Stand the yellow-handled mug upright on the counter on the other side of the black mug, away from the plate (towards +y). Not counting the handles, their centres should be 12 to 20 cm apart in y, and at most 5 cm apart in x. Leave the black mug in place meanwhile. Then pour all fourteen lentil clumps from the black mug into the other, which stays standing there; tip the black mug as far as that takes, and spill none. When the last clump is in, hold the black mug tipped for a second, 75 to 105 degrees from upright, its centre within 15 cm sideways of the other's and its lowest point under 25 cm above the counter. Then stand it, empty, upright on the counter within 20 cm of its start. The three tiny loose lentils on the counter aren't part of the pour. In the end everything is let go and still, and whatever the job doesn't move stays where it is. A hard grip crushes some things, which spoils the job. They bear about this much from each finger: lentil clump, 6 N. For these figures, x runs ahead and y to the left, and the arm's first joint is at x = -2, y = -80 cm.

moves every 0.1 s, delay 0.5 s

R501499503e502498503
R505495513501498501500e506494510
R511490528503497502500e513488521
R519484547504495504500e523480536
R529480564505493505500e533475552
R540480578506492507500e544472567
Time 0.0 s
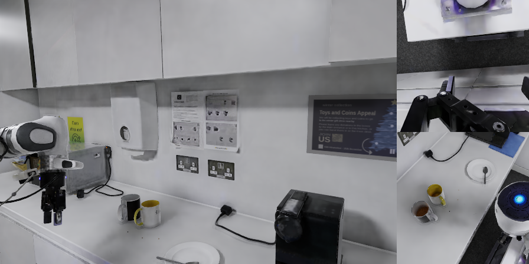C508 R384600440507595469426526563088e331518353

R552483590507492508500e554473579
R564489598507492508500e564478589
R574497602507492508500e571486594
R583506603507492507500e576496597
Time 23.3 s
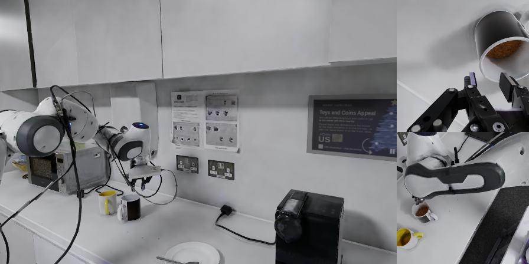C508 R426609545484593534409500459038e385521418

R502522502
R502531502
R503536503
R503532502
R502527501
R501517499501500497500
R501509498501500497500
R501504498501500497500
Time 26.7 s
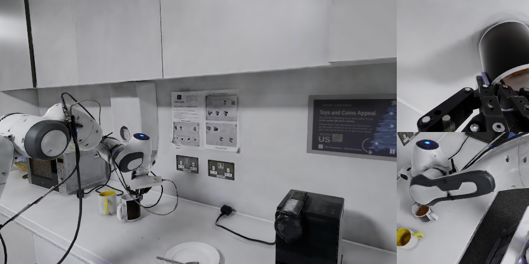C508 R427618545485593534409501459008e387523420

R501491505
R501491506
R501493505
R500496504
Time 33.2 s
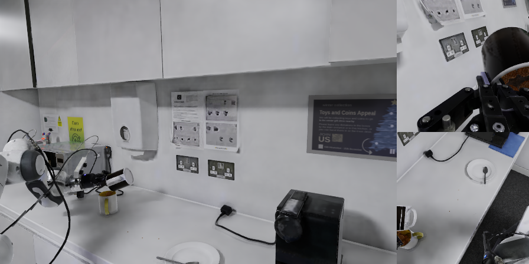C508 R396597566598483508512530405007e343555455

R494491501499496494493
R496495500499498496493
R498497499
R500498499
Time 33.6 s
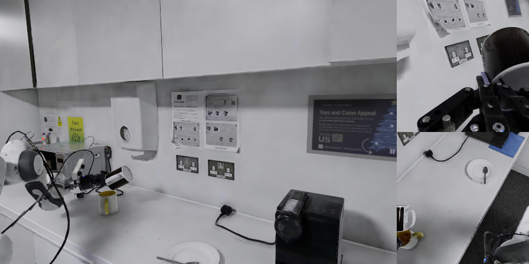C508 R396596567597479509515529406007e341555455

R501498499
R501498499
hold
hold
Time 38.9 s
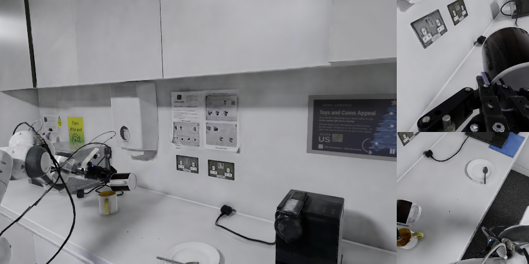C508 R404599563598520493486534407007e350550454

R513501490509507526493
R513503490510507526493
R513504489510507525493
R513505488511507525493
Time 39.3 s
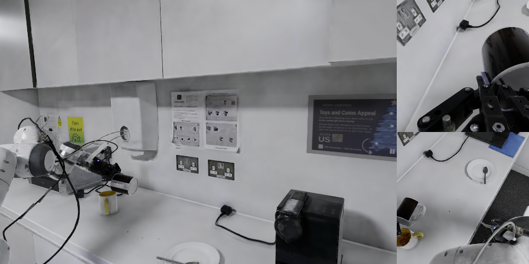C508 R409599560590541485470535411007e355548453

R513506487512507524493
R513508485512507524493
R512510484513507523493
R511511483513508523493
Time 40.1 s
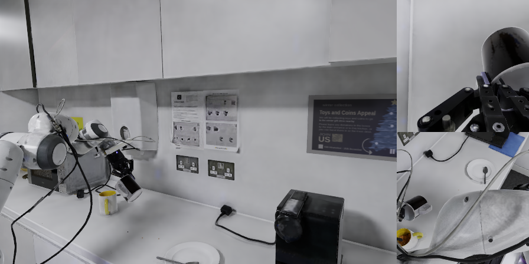C508 R420601553554583485437528428007e371537444

R504513484516509521493
R502515485517509520493
R501516486517509520493
R498517487517509519493
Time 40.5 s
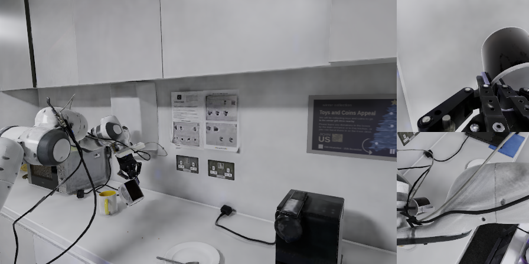C508 R424605551535593493426523437007e377533438

R497517488517509518493
R494515489516508515493
R493514490514508513493
R493513491510506509493
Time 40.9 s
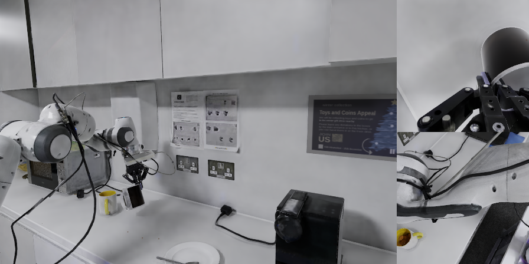C508 R428611549512599507416514448007e383528431

R493512492506504505493
R494510494504502502493
R495508496503502501493
R496503497503502501493
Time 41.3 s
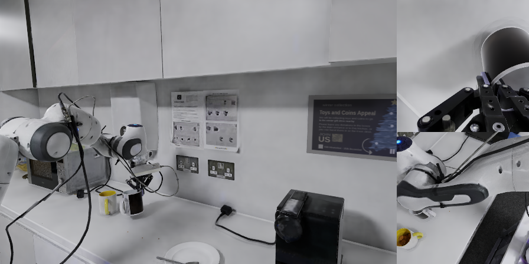C508 R429617547496597522410507456007e386526426

R496502497503502501493
R496502496503502501493
R496502496502502502493
R497502496
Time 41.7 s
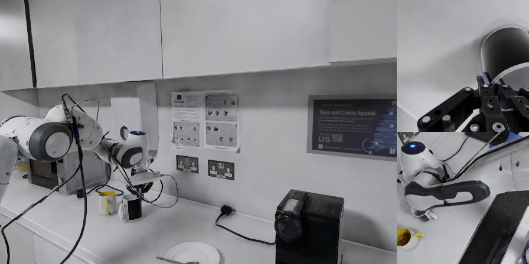C508 R428622546494597525409505458007e387525425

R497502496
R497501496502501501531
R497499496501500500531
R497484497500500500529
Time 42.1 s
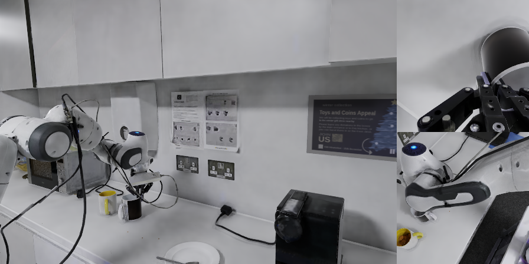C508 R428622546494596526409506458007e387525424

R499468497500500500520
R502453496500500500540
R502444492499500501540
R504441489498500501540
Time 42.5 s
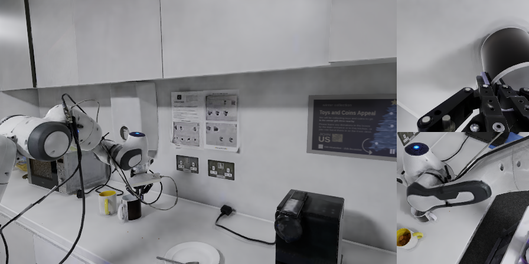C508 R428622546493596528409505460018e387524423

R504441487498500501540
R504459491498499501531
R503476495498499501521
R503491499498499501511
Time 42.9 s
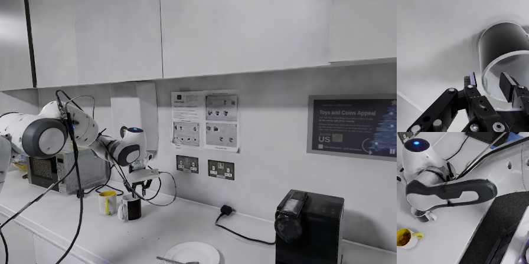C508 R427615545494595529409506460042e385522421

R503499501
R503500502
R503500502
R504499503
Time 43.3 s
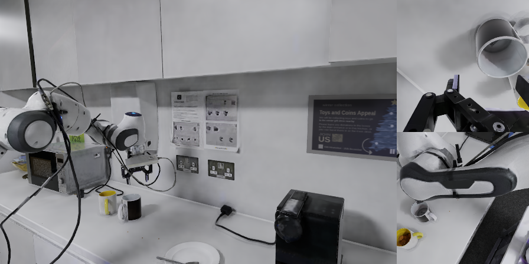C508 R428598542495596529409507460086e381518416

R504499504
R504500504
R503501503
R502501502
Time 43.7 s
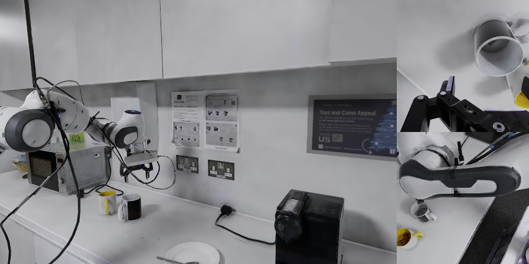C508 R427598541494596528409506460088e380518416

hold
hold
hold
hold
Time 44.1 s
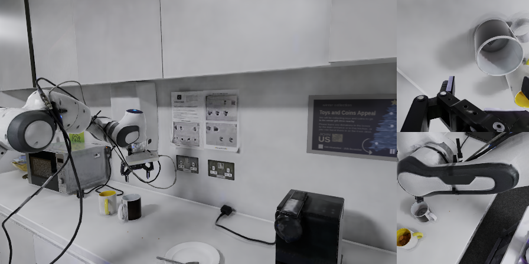C508 R428598542493596528409505459088e381518416

hold
hold
hold
hold
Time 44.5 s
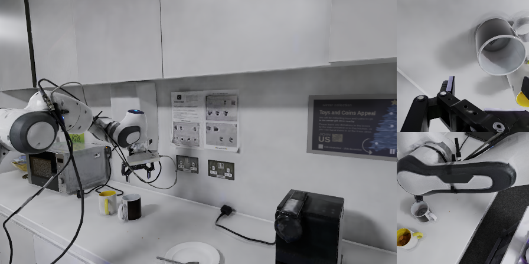C508 R428598542493596528409505459088e382519417

hold
hold
hold
hold
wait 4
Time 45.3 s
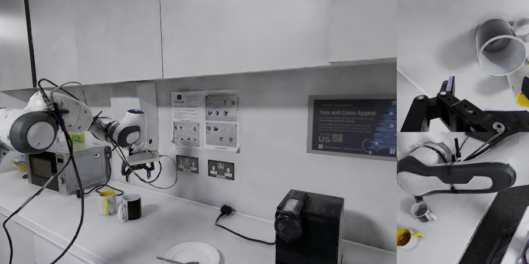C508 R428598542493596527409505459088e382519417

hold
hold
hold
hold
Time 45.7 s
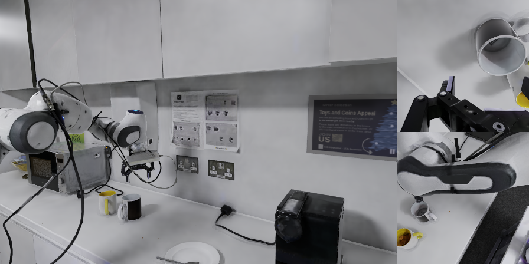C508 R428598542493596527409505459088e382519417

R500501498
R500501498
R500501498
hold
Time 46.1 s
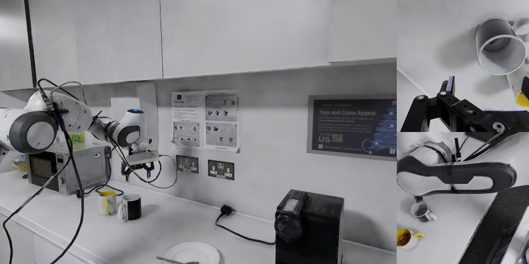C508 R428597542493596527409505459088e382519417

done
